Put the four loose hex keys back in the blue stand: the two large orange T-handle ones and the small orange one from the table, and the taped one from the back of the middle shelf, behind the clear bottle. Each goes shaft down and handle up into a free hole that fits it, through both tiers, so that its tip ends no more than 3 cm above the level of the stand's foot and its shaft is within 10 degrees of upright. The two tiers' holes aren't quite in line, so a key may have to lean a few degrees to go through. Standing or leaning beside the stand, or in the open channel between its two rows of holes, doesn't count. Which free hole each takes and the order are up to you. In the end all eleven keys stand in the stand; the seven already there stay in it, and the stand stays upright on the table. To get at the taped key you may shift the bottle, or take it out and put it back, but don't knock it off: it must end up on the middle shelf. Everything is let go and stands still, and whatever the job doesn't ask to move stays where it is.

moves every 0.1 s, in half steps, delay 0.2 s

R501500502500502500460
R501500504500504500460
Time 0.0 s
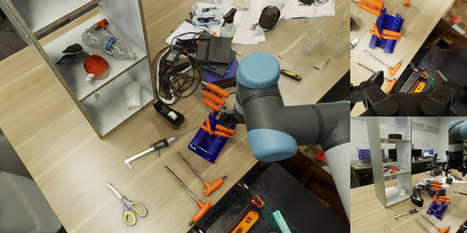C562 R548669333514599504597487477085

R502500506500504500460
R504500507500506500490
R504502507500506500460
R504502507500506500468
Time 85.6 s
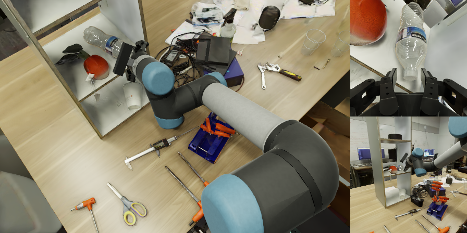C562 R460672404462556573540438568041

R520384400495474476488
R515376391492464467488
R511402413494470473488
R506430438496478480490
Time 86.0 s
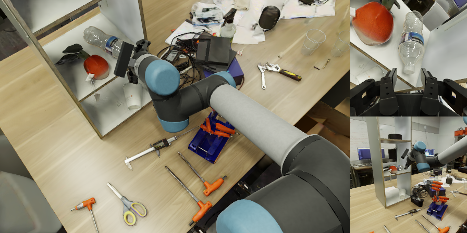C562 R463663395461560570533438571041

R504454463499486490495
R501472481501492496500
R499480490
R498484494
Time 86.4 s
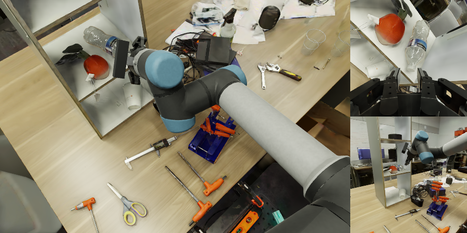C562 R464654387460565564519437575030

R499486498
R500490500
R500496500
hold
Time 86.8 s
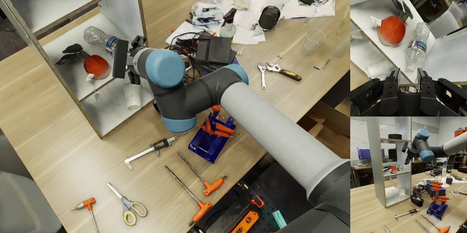C562 R464652386460565564517437575030

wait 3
R501504502
R501504502
R501504502
R501504502
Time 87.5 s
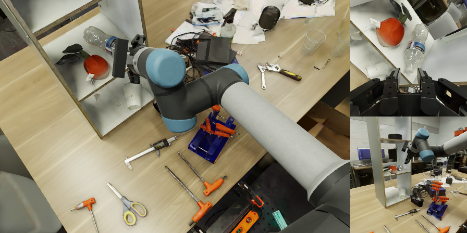C562 R464652386459565564517436575030

R501504502
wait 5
R497504497499498498500
R483518491498492492500
R462540478495482485500
R437566463494468475500
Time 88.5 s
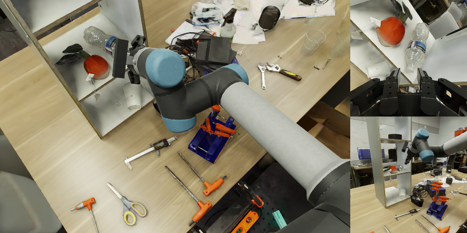C562 R464652386459565564517437575030

R411594441491454463500
R388620419489440455500
R370644395486426448500
R359664371485412442500
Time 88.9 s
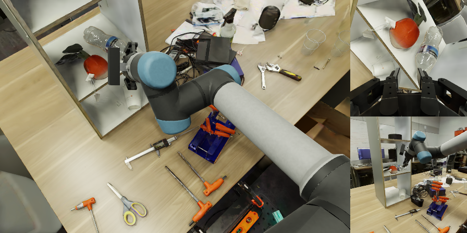C562 R458660382459571558502438578030

R354680348483400438500
R387640373487420452500
R390648356487412452500
R392656336486406452500
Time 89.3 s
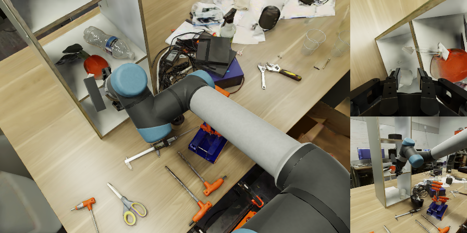C562 R442679369461583539462447576030

R392674309482392449500
R415638342486412460500
R422644325483406459500
R431646312480402460500
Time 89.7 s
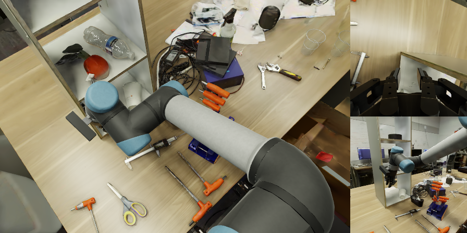C562 R429698350468593520427463557030

R437654291477394459500
R454620332480414468500
R462618326479414471500
R473614326477414473500
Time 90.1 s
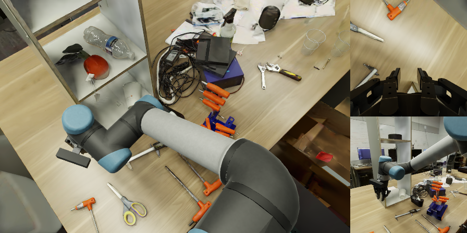C562 R421715329481598502405481524030

R482614322477412473500
R489608324475414474500
R496596340477424478500
R499576366480436481500
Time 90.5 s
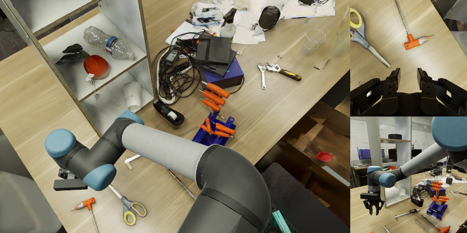C562 R417730308495599489401494490030

R502556401486454488500
R499534435489470493500
R499520461494482495500
R497510478498492499500
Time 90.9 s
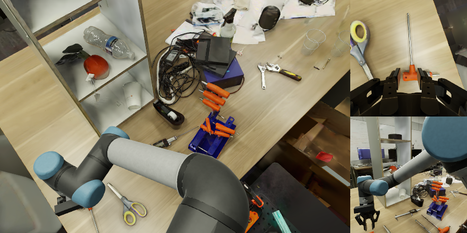C562 R417739292507598481407500464030

R498504486
R497502490
R498500494
R498500494
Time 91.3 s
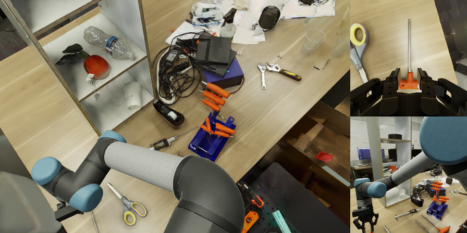C562 R418741289510597480409500459030

R499500496
hold
hold
hold
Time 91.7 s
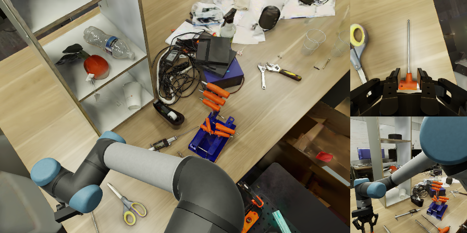C562 R417741289510597480409500459030

hold
R505530490
R515584473
R519610461499498498500
R519596465
R513570475
R508540485
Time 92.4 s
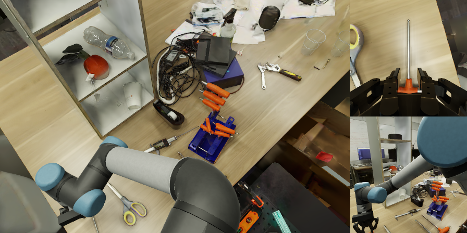C562 R418748286510597480409500458030

R504520493
R503510497
R502506499
hold
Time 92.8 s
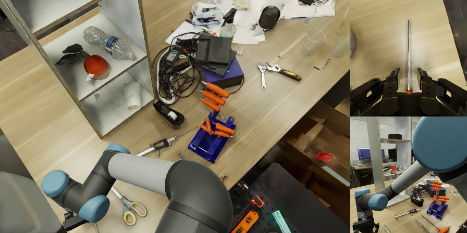C562 R420755283510597479409501458030

hold
hold
hold
hold
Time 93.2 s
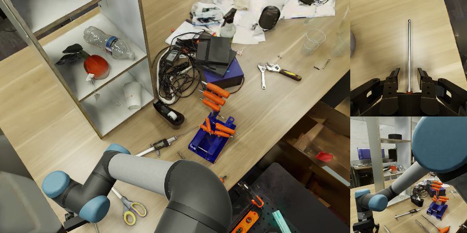C562 R420755283510597479409501458030

hold
R500496500
R500494500
R500496500501500502470
R498496501501500502470
R498494501501500502470
R498494501
R498494501500500500480
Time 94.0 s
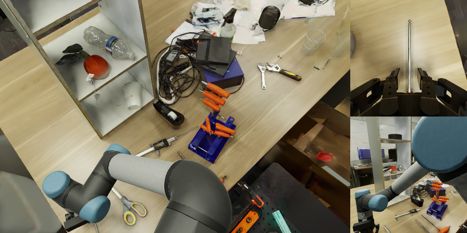C562 R420756283510597479409501458025

R498496501500500500494
R498496501500500500495
R498498501500500500495
hold
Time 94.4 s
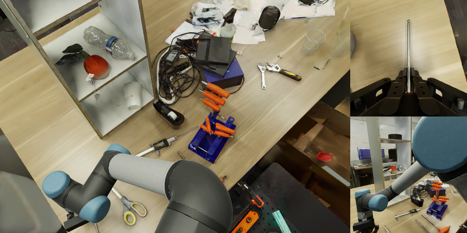C562 R420755283510597479409501458005

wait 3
R512454507499510496495
R525410513497522490495
R545372526495536485495
R563348535494546481495
R578338545493554477495
R565376537494544481495
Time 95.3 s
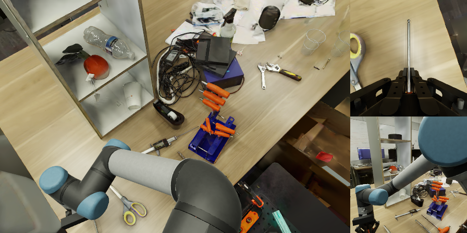C562 R422746285512597478407503464005

R571376541494546481495
R576376544494548479495
R586364551493554477495
R596354557494558475495
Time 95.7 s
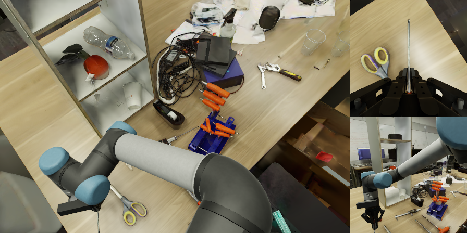C562 R430729289515595473402511483005

R577386546496546480495
R581384547496546480495
R585382547494548479495
R593372553493552477495
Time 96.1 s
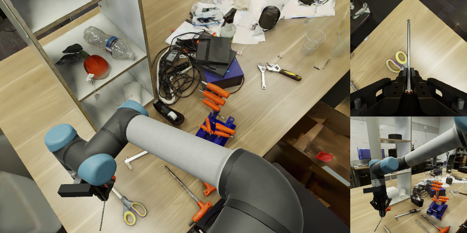C562 R441713295518593467402520504005

R603362559492558475495
R581392547494546481495
R584388550494546479495
R588386551494548479495
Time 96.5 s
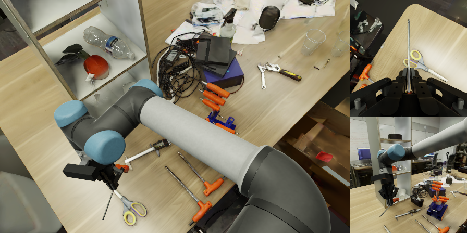C562 R451698301519590461407529523005

R596374557493552477495
R606364560494558475495
R583394548496546480495
R586392549496548480495
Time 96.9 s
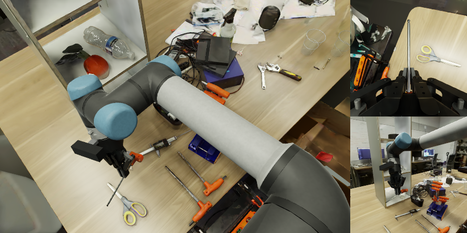C562 R461684307518587455417538540005

R591388552494548479495
R599376558493554477495
R608366561492558475495
R586396549494546481495
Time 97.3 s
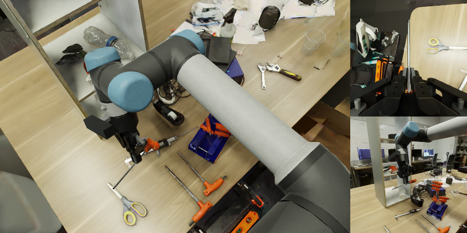C562 R472671313516585450430546555005

R588394549494546479495
R591390552494548479495
R599378558493552477495
R581404547494542481495
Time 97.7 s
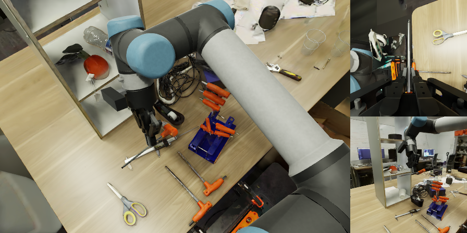C562 R483656320513582444448553567005

R558432535496530487495
R535462521498518492495
R519484513499510496495
R511496507
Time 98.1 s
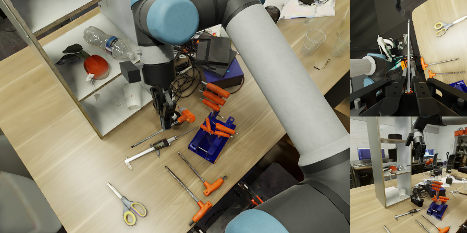C562 R493644325509580441464558573005

R506500505
R503502503
hold
hold
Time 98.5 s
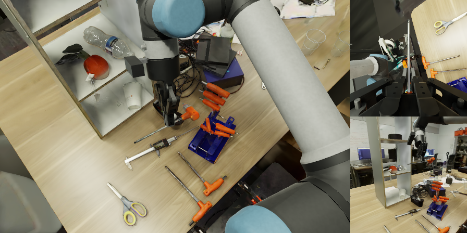C562 R495642326508580440468559574005

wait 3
R508508512499504496495
R535526548496518487495
R580550599492538473495
R636580651488562460495
R698606693483582444495
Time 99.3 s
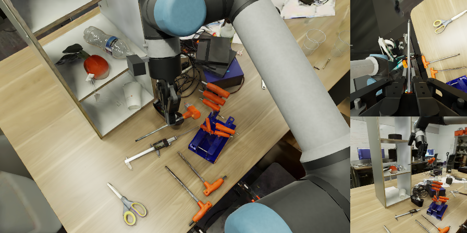C562 R496644328507579440471560575005

R673590659486570454495
R719606666480580448495
R667578617484560461495
R717598623480572454495
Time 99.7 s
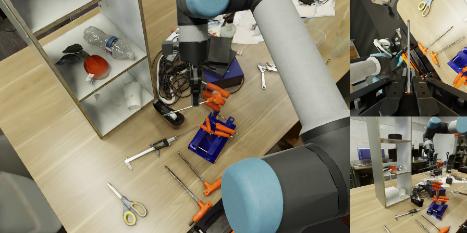C562 R514654348504575433504566575005

R666574588483554465495
R718594591477566457495
R753606583473572452495
R709586562478558461495
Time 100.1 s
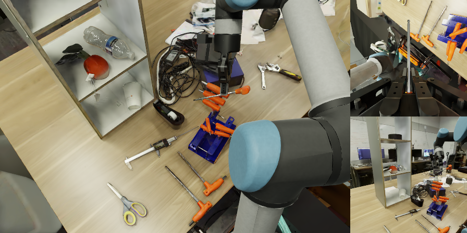C562 R537665362498569428536568564005

R722590550475560459495
R704582532477554465495
R671570521479544471495
R623550513485532479495
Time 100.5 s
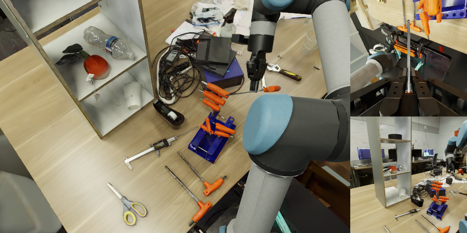C562 R564676371489562423562565544005

R575530507490520488495
R540516502496510493495
R520506502497506497495
R509502502
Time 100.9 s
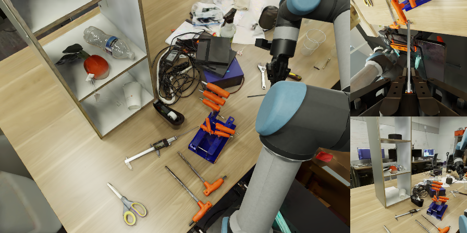C562 R580683373483558420574561529005

R504502501
hold
hold
hold
